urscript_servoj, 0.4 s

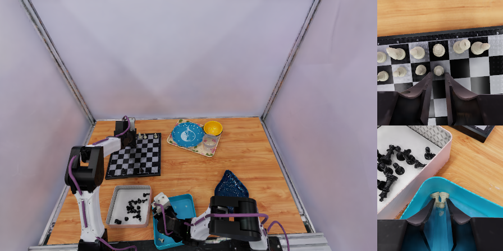R joints 81 114 40 45 41 19, 167 96 23, 75 56 -36, 60 -80 2, 16. L joints -4 124 82 -3 -1 0, 541 275 35, 72 -3 -70, -5 -100 -1, 20. Camera -108 -16 886, 67 -4 -74, -4 -100 1
servoj([1.4106, 1.9857, 0.7044, 0.7823, 0.7098, 0.3246]) # right
rq_move(209) # right
servoj([-0.0678, 2.1565, 1.4395, -0.0446, -0.0172, 0.0007]) # left
rq_move(197) # left

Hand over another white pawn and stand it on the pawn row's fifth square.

servoj([1.4328, 1.8089, 0.6714, 0.4920, 0.6988, 0.4189]) # right
rq_move(221) # right
servoj([-0.0676, 2.0471, 1.6341, -0.3169, -0.0161, 0.0000]) # left
rq_move(196) # left
